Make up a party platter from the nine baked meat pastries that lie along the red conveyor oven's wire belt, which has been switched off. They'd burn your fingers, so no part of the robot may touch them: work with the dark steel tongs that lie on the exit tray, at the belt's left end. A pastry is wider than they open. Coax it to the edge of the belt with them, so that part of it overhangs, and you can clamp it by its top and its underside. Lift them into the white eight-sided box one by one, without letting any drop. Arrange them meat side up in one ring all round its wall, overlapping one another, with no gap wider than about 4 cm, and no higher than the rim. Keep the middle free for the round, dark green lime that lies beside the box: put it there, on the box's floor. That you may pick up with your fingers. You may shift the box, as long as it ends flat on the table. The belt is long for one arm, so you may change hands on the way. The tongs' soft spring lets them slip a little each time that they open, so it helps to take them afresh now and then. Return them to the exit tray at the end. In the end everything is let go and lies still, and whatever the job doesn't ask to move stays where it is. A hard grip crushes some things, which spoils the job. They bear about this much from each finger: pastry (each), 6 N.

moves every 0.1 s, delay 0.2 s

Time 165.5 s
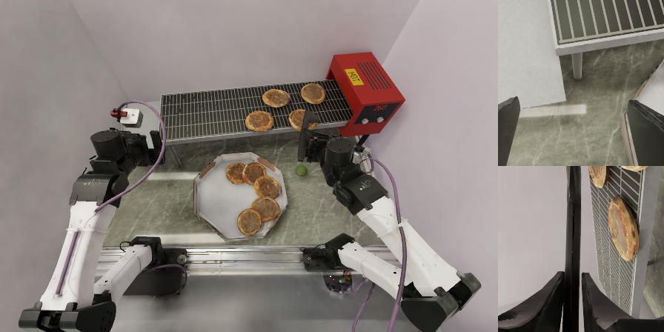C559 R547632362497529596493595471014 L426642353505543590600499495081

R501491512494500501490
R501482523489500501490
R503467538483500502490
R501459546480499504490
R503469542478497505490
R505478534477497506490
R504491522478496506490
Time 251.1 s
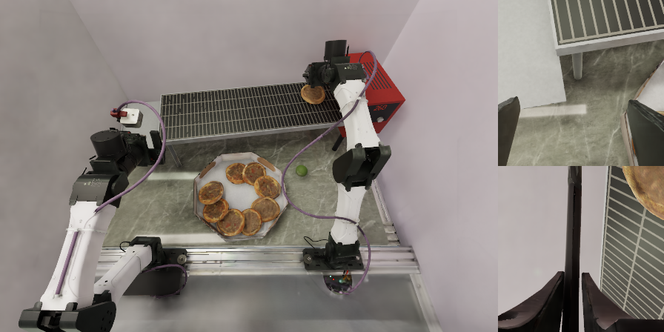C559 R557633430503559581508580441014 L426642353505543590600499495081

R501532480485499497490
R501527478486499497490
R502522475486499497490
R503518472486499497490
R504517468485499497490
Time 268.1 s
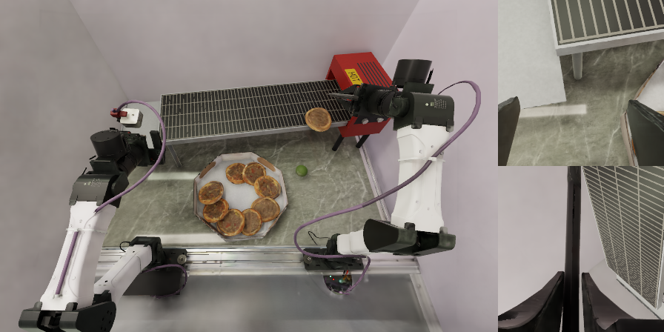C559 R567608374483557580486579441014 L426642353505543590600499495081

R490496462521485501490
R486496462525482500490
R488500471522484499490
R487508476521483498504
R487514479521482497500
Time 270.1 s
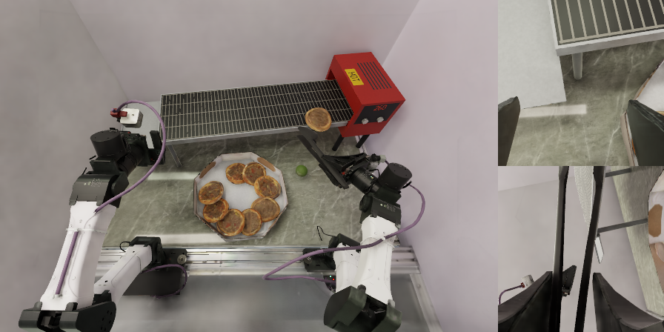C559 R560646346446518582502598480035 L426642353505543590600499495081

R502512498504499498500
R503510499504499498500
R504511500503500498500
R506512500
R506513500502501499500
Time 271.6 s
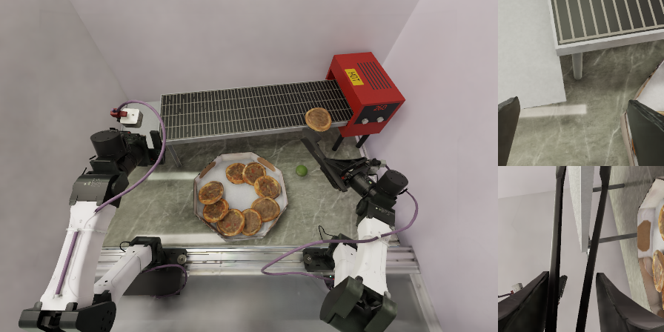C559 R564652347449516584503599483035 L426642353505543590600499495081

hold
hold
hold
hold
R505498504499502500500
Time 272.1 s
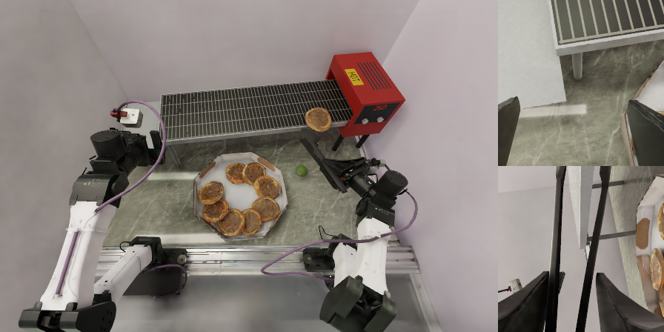C559 R563652347448515584504599484035 L426642353505543590600499495081

R509495507499504500500
R516494513500507500500
R522492518500509499500
R525490520502510499500
R526487521503511498500
R521484518504509498500
R516482515504508497500
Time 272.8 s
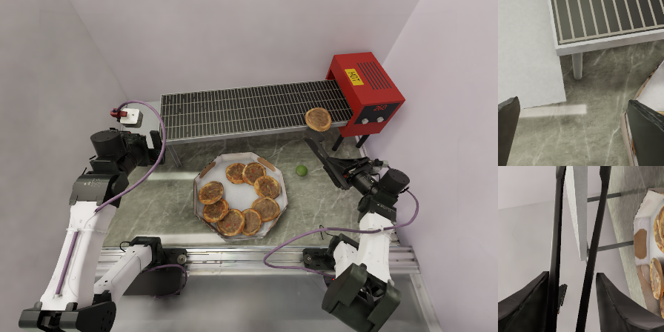C559 R569655351453518586501598480035 L426642353505543590600499495081

R513482512504507498500
R510483509503506498500
R509484508503505499490
R508484507502505499490
R508484507502505499480
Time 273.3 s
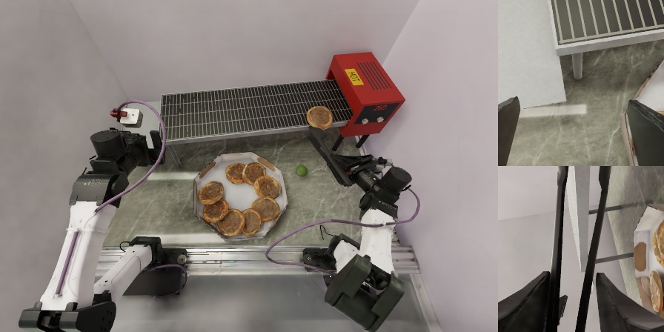C559 R571655353456517588501598481033 L426642353505543590600499495081

R507485506502504499486
R506488505501504500490
R504495503
R502498501
hold
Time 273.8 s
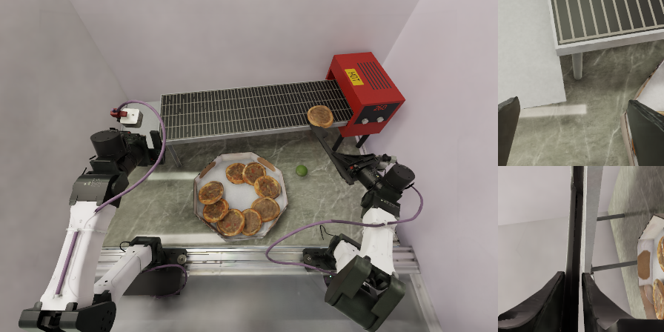C559 R573651355459516590502599483015 L426642353505543590600499495081

R499498499
R498497499
R498497499
R498496499
R498490498
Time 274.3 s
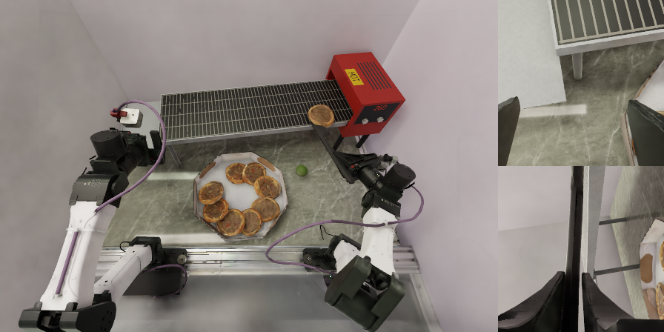C559 R574650355460516590501599483015 L426642353505543590600499495081

R498484498
R498479498
R498478498
R497487498
R497497497
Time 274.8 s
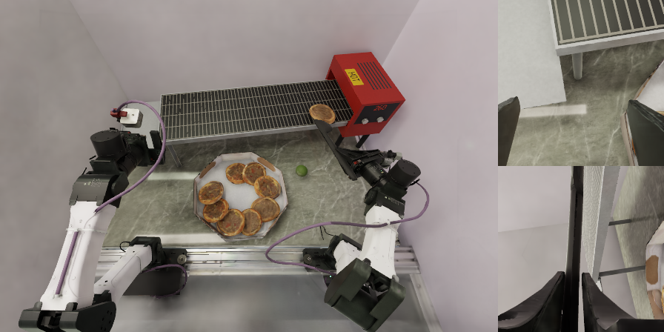C559 R574642356461515591502599485015 L426642353505543590600499495081

R497504497498499502500
R497505497498498501500
R497504497
R497504497
R497504498
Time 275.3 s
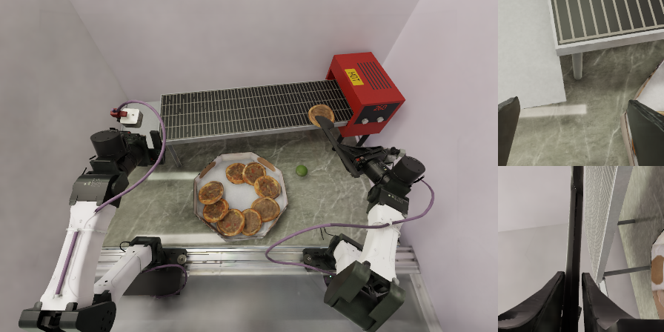C559 R574642356461515591502599484015 L426642353505543590600499495081

R497503498
R497502498
R497502498
R498502499
R499502499
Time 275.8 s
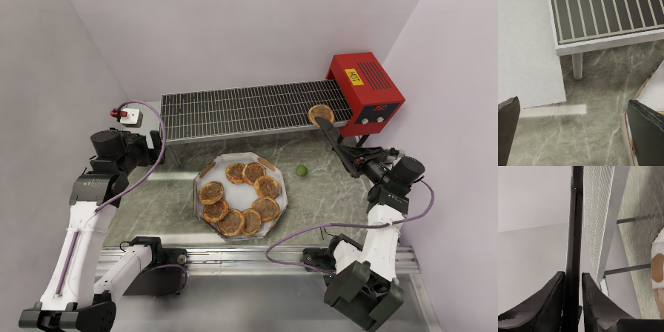C559 R574642355460516590501599483015 L426642353505543590600499495081

R499502499
R500502500
R500502500
R500502500
R500502500
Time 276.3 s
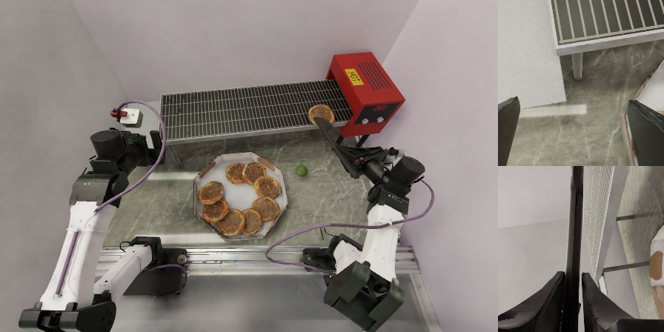C559 R573642355459516590502599484015 L426642353505543590600499495081

R500502500
hold
R500502500
R500502500
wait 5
R501486502499501500491
R501473504498501500491
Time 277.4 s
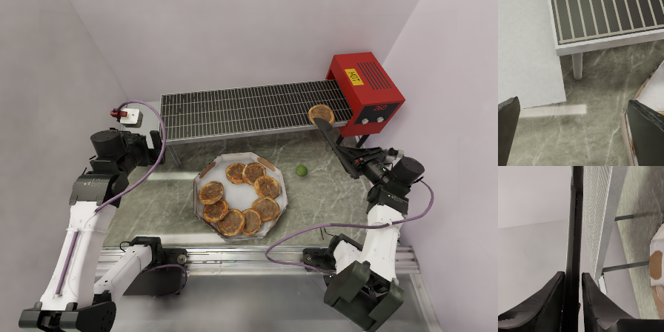C559 R573643355459516590502599483015 L426642353505543590600499495081

R506458518493505501486
R511446533488508500486
R511450545482510500486
R511461549477512500490
R510475548473515499490
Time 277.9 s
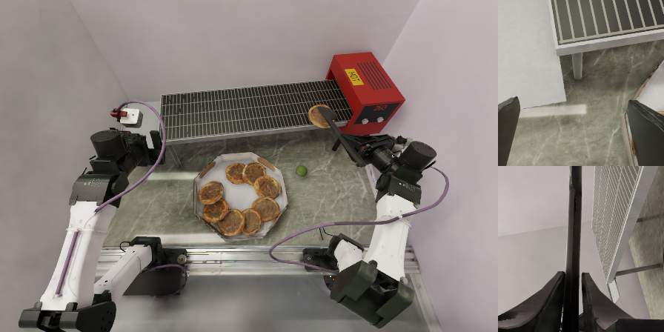C559 R575626362462521590501597477014 L426642353505543590600499495081

R507478544472516497490
R502479541472516494490
R499482539472516493490
R498493533475516495490
R499504525478516497490
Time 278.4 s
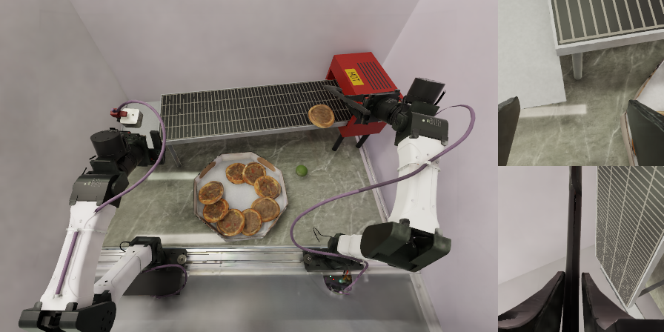C559 R574612383474547584503588452014 L426642353505543590600499495081

R501511516481515498490
R502508512485513499490
R502503509490510499490
R503503508494509500490
R503504507496508501490
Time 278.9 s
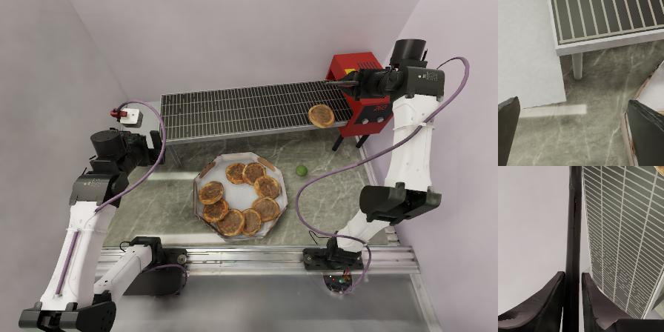C559 R572612392485563576500577436014 L426642353505543590600499495081

R502503508497507502490
R501500511499506502490
R501499512499505502490
R501499512500505502490
R500497509500504501490
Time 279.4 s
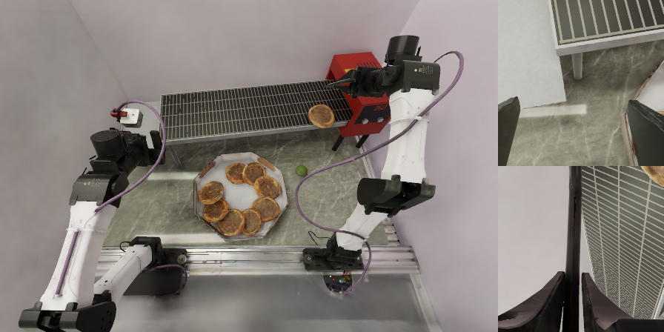C559 R573614395488567573495574432014 L426642353505543590600499495081

R500497506501504501490
R499495504501503500490
R499495503501503500490
R499495503501503500490
R499495503
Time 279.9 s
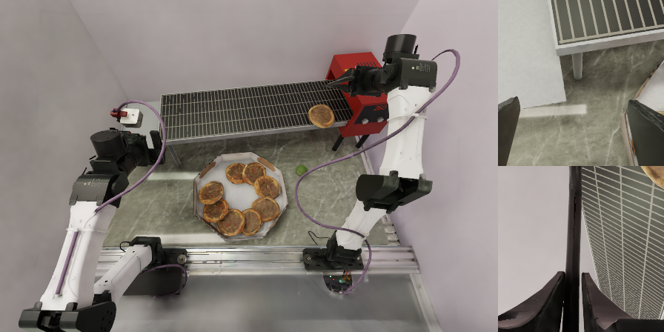C559 R573615396488567573493573432014 L426642353505543590600499495081

R500496503
R501498502
R501500501
hold
hold
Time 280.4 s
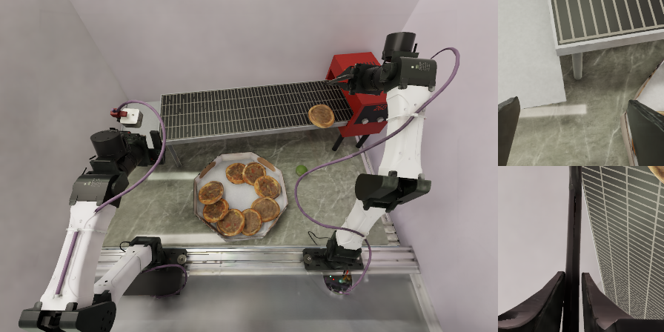C559 R573613397490567574492573433014 L426642353505543590600499495081

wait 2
R500510501498499500490
R500520502495499501490
R500530503491499501490
R501532505491499502490
R501533506491499502490
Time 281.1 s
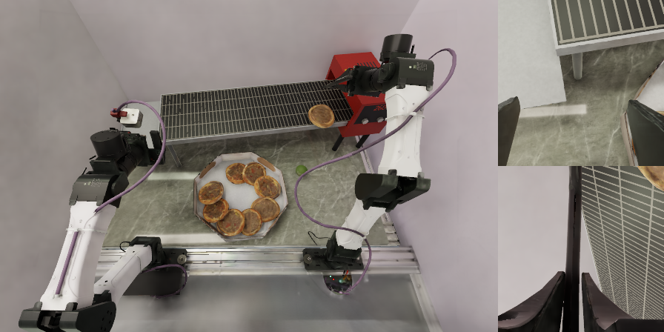C559 R573618397490570570491570429014 L426642353505543590600499495081

R501541506489499502490
R500539505489499502490
R500534504491499502490
R500528503492499502490
R500528501492499502490
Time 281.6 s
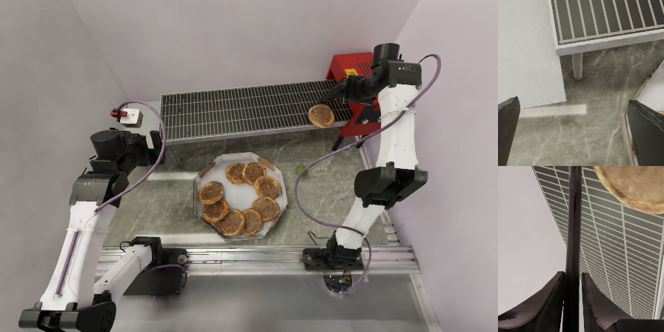C559 R573629399489578562490561422014 L426642353505543590600499495081

R499527494491499502490
R499527489490499502490
R498527482488499502490
R498527476486500502490
R497526470486500502490
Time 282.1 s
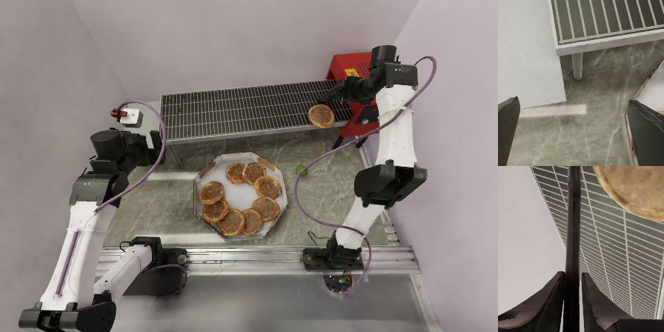C559 R573630400488576564490563423014 L426642353505543590600499495081

R497525465486500502490
R496521462487500501490
R496517461488499501490
R497516464488499501490
R497517466488500501490
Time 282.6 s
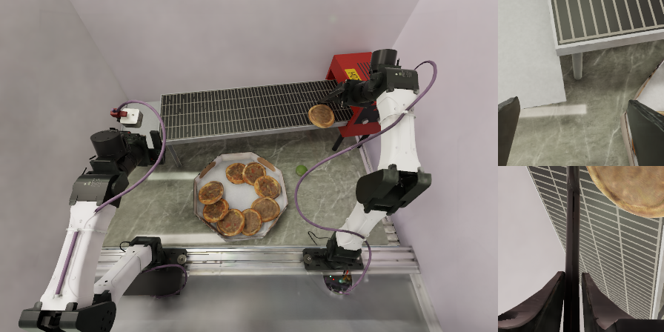C559 R572630396489576564490563423014 L426642353505543590600499495081

R497517470489500501490
R497516470489500501490
R498516473489500501490
R498516476489499501490
R498511478491499501490
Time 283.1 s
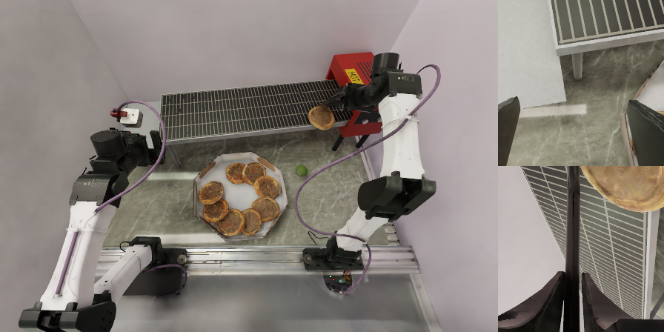C559 R572630392489577563490563423014 L426642353505543590600499495081

R498505478493499501490
R498498481495499501490
R499491483498499500490
R499483487502499500490
R500476494507499499490
R500462491513499499490
R499447486519499498490
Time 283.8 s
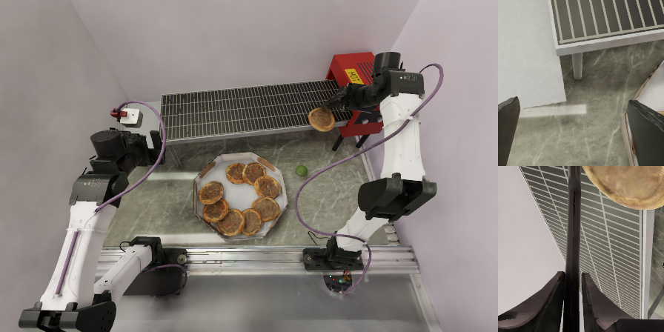C559 R572628391489577563490562422014 L426642353505543590600499495081

R498437470525496500490
R498433457529494503490
R496446450528491504490
R497458453526489505490
R494471468521489504490
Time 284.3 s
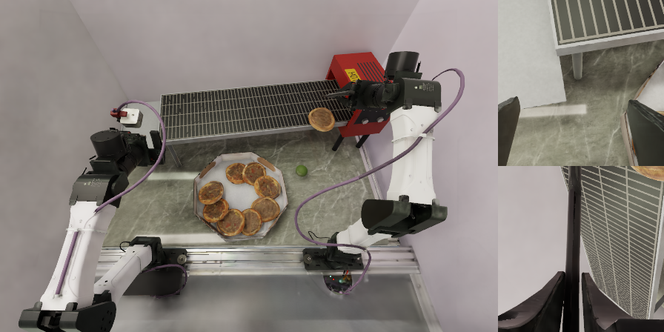C559 R572612379487562577489577437014 L426642353505543590600499495081

R490483471521486503490
R488490469522484503490
R490493474519486502490
R489495472521484500490
R486499473524482499490
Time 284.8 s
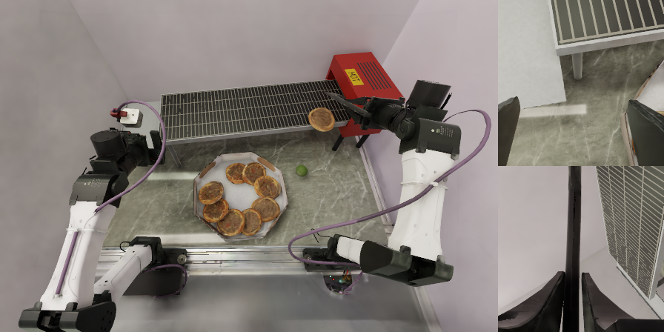C559 R571610365476546586487586451014 L426642353505543590600499495081

R489509477520483498490
R489515477518483498506
R488514479520483496500
R489525478519482496500
R489531478517483495509
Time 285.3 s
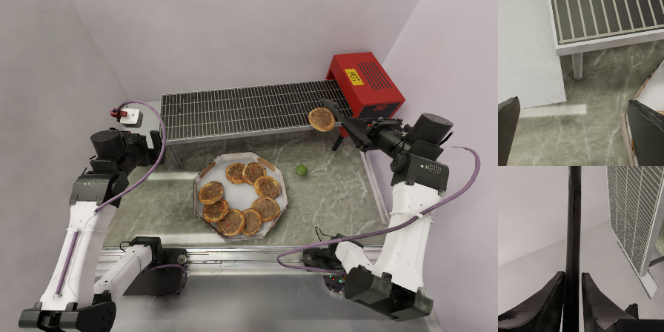C559 R569616356463530588490593465014 L426642353505543590600499495081

R489530479517483493500
R490531480516484492500
R491519485514487493500
R492522487512489492514
R493527488511490491507
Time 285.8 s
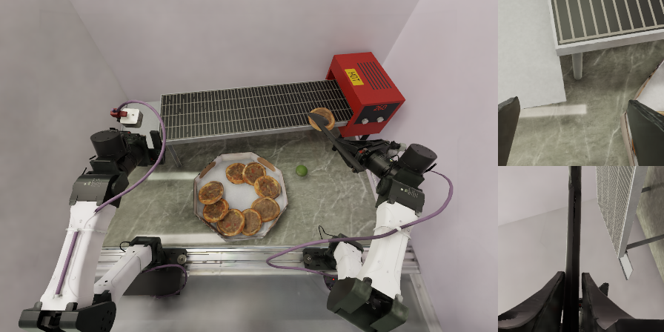C559 R567631350453521586495596474014 L426642353505543590600499495081

R494531489510492492500
R496534491508494494504
R497529494507495495508
R498524496507496495506
R501520498506497496506
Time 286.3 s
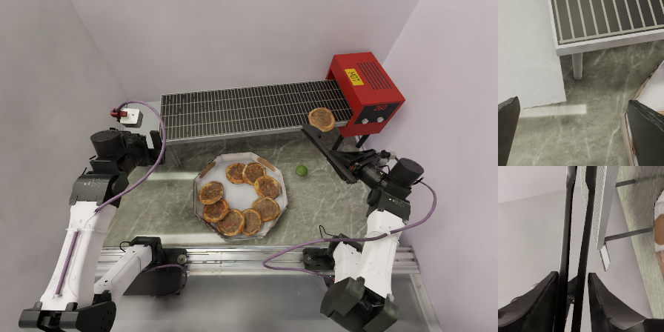C559 R565643347449519584501598479030 L426642353505543590600499495081

R503516499506498496506
R504514499506499496500
R504512499505499497500
R503510499504498497500
R503508500504499498500
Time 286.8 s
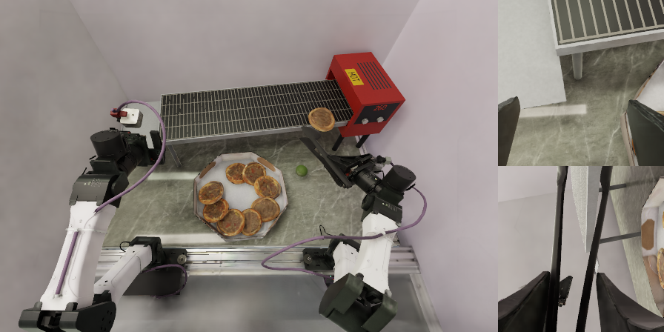C559 R566649348450518585502598480036 L426642353505543590600499495081

R504508500504499498500
R505510500503500498500
R506510501
R505508500
R503507499
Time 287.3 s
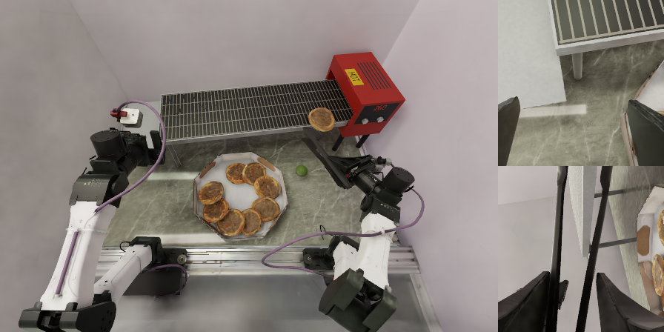C559 R568651349451517585503598482036 L426642353505543590600499495081

R501506497503499498500
R500505497503499498500
R499505497503499499500
R500504497503499499500
R499503497
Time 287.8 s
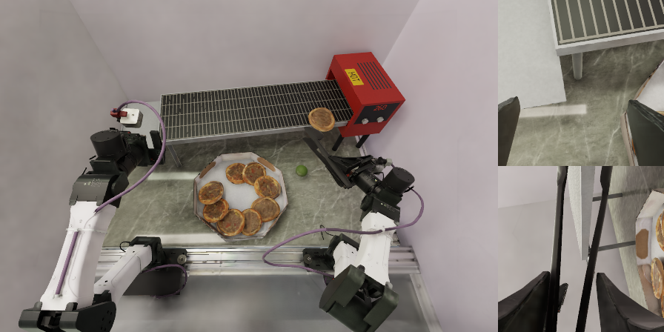C559 R568652349452517586503598482036 L426642353505543590600499495081

R499500497
R498498498
R499499498
hold
hold
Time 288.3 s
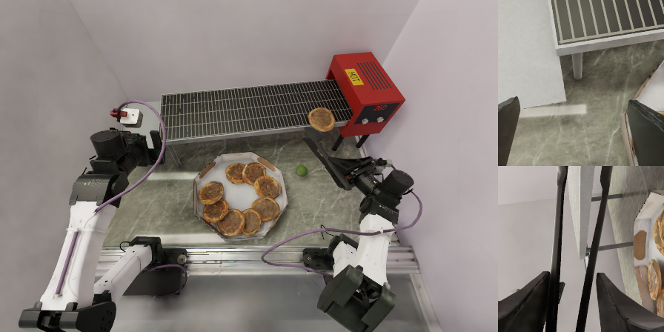C559 R568652348451515586504599485036 L426642353505543590600499495081

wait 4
R505500503499502500500
R509499506499504500500
R517499510499507500500
R523497513499509499500
R526495516500511499500
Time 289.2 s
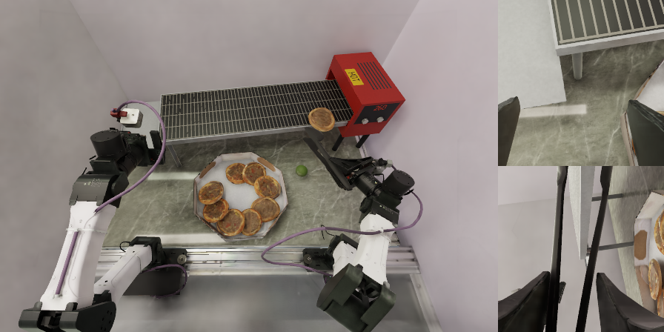C559 R570653349452516586503599484036 L426642353505543590600499495081

R527492517502511498500
R522488515503510496500
R519486513504509496500
R514486510503507497500
R512485509503506497500
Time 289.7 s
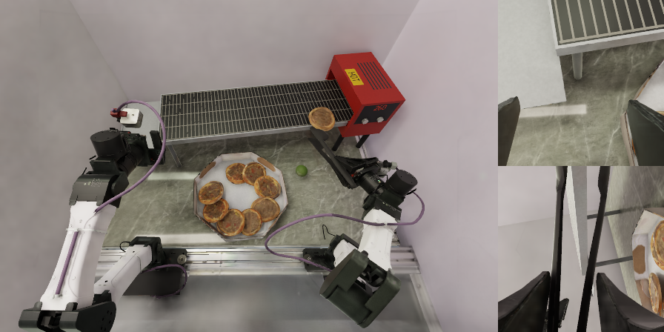C559 R576656352459518589500598481036 L426642353505543590600499495081

R511485508503505498500
R510484507503505498500
R510483507503505498489
R509482507502505497489
R509482507502504497479
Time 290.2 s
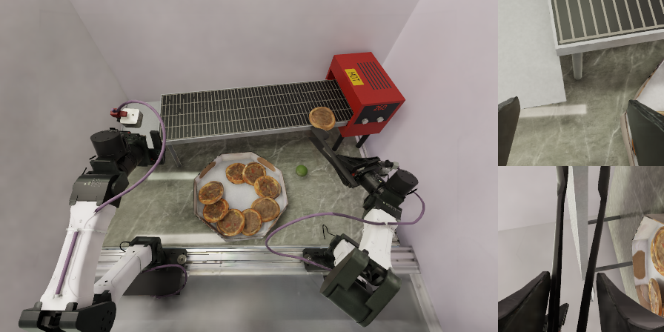C559 R576655353460517590500598481034 L426642353505543590600499495081

R508483506502504498486
R507486505501504499490
R506488504500504499500
R506487504500504499500
R506486504501504499500
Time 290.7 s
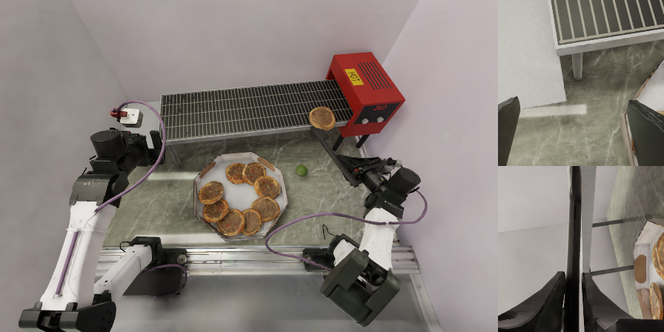C559 R577653353461517591502598483014 L426642353505543590600499495081

R506479504501503499500
R506473504501503499500
R506466504501504499500
R505465504501503499500
R504474503500503499500
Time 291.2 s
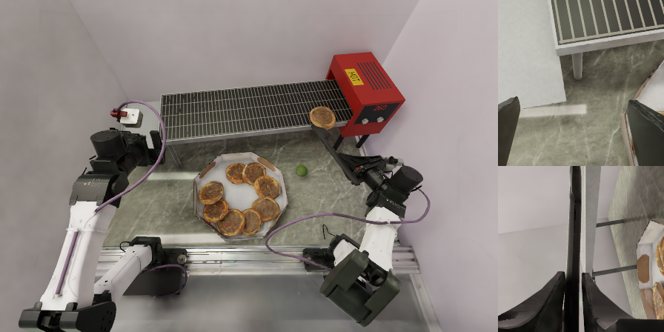C559 R578649354461517591502598483014 L426642353505543590600499495081

R504483502500503500500
R503490501499503500500
R503492501499503500500
R503492502500503500500
R504490502501503499500
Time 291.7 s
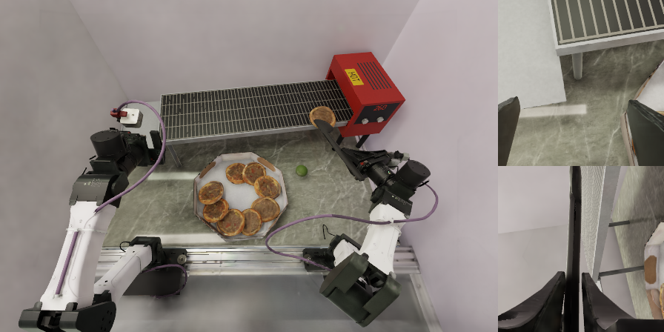C559 R578645354461517591502598483014 L426642353505543590600499495081

R503490502501503499500
R502491501
R501495501
hold
hold
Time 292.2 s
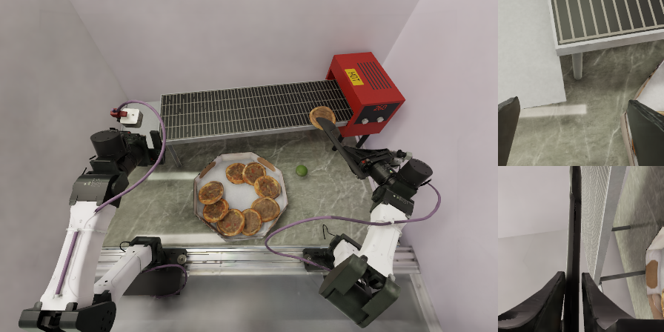C559 R579642354464516592503599484014 L426642353505543590600499495081

hold
hold
R491499498502496498500
R482496496504493497500
R470493493507488495500
R459489490510484493500
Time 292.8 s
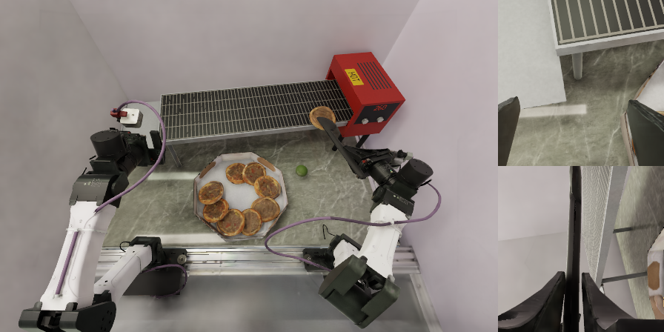C559 R578642354464516592502599483014 L426642353505543590600499495081

R455490488511482492500
R454492487512482492500
R455497486511481493500
R456501485510481493500
R458505484509482494500
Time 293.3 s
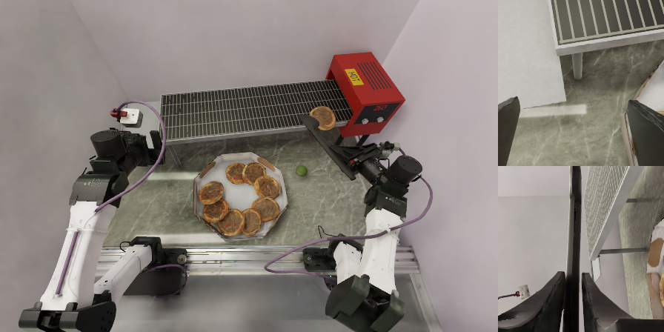C559 R562636351447509584512599496014 L426642353505543590600499495081

R459507482509482495500
R459510481509482495500
R461511481508482496500
R461514482506482496500
R463516482505482497500
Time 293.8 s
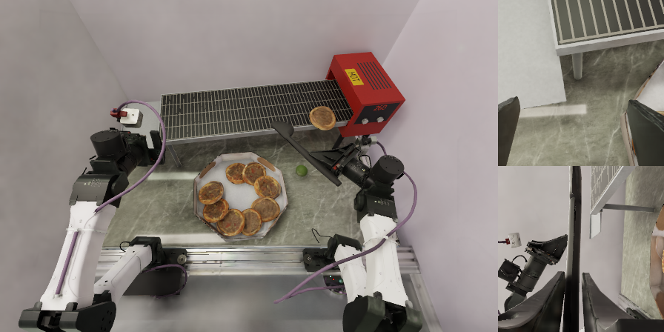C559 R545636344428506569514599507014 L426642353505543590600499495081

R463520482503483497500
R465524483501484497500
R465528485499485497500
R467532488497486497500
R468537491494487496500
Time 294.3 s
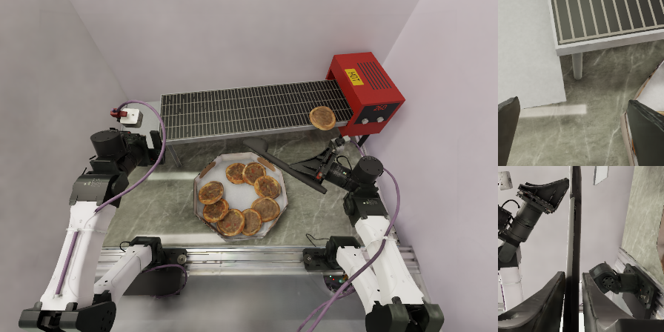C559 R530640335413506549513599511014 L426642353505543590600499495081

R469540493492489495500
R471542497491491493500
R473545499490493492500
R477547505489496491500
R480547510489498491500
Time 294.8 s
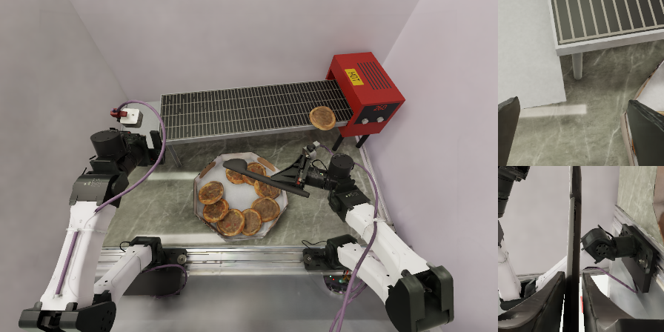C559 R517653332407518531518598496014 L426642353505543590600499495081

R488533508494500493500
R489526510498501494500
R490518510501500495500
R489517509501499495500
R490515509501499495500
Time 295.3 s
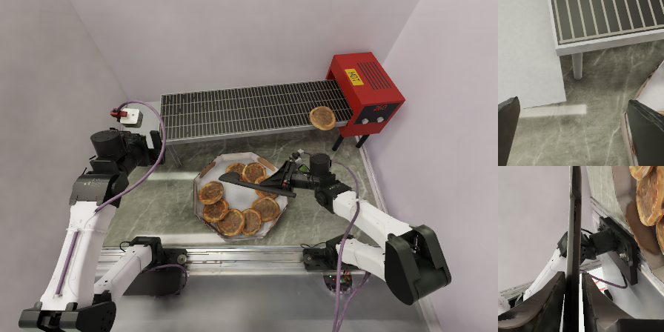C559 R512668335409533527528594480014 L426642353505543590600499495081

R490510508504499496500
R490507507504499497500
R491507506504498497500
R493506506505498497500
R493504506505498498500
